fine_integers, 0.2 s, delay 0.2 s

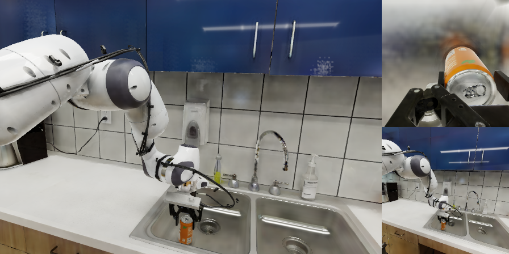R 639 -162 -53, -1 0 -100, 0 100 0, 66. Camera -95 -365 516, 95 26 -19, 27 -96 4
63934,-16188,-5271,13,-31352,-12,6621

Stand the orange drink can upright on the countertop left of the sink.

64090,-16172,-4884,-232,-31364,-12,1791
